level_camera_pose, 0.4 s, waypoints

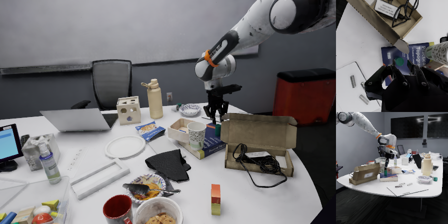R 214 484 916, 9 97 -21, -91 -1 -42, 43. Camera 607, -3 41 91, 100 8 0
R554621479509597479409499458043

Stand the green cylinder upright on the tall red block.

R553624481510597479410500457043
